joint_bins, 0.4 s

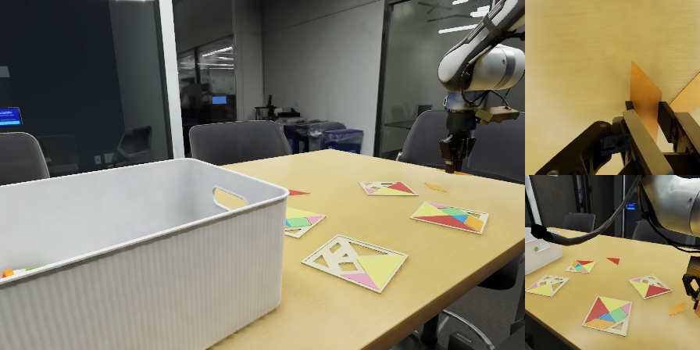R joints -56 28 24 -106 -15 134 -26, 539 -355 52, 2 0 -100, -2 100 0, 28. Camera 26 535 273, 86 -45 -26, -47 -88 -2

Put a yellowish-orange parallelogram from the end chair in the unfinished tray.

135 131 139 130 120 128 95 0
